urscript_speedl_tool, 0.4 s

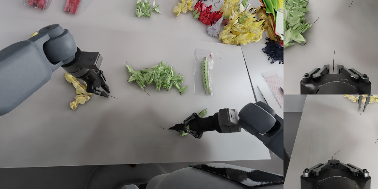R 275 683 133, -64 77 0, 0 1 100, 0. L 17 704 266, 49 86 -11, -22 0 -97, 19. Camera 715, 21 91 36, 98 -22 0

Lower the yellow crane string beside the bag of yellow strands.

speedl(in_tool([0.000, 0.000, 0.000, 0.00, 0.00, 0.00]), a=5) # right
rq_move(255) # right
speedl(in_tool([-0.002, 0.000, 0.006, 0.00, 0.01, 0.00]), a=5) # left
rq_move(255) # left
